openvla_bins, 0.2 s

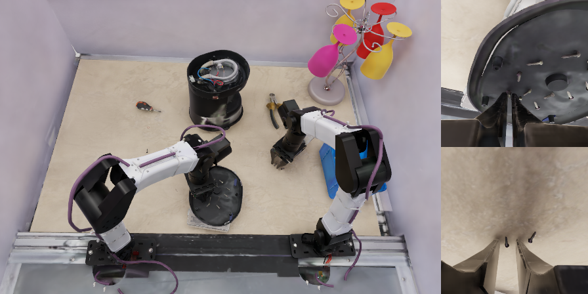R 199 55 1047, -5 47 88, 67 67 -32, 20. L -55 155 925, -5 47 88, 93 -31 22, 3. Camera 956, 5 -46 -88

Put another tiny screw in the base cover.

128 128 128 128 128 128 58 128 128 128 128 128 128 0
